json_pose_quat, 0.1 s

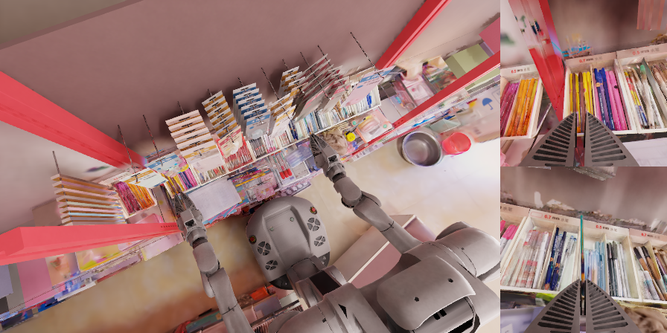R 477 -218 318, 90 -12 -42, -4 -98 20, 5. L 478 443 325, 91 13 -41, 6 -98 -18, 13. Camera 251 209 1310, 21 -10 -97, -41 -91 0
{"right": {"position": [0.477, -0.218, 0.318], "rotation": [0.096, 0.841, 0.039, 0.531], "gripper": 0.005}, "left": {"position": [0.478, 0.443, 0.325], "rotation": [0.091, -0.838, 0.023, -0.537], "gripper": 0.013}}

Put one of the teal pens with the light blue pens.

{"right": {"position": [0.488, -0.235, 0.318], "rotation": [0.121, 0.835, -0.007, 0.537], "gripper": 0.000}, "left": {"position": [0.478, 0.442, 0.325], "rotation": [0.090, -0.838, 0.023, -0.537]}}
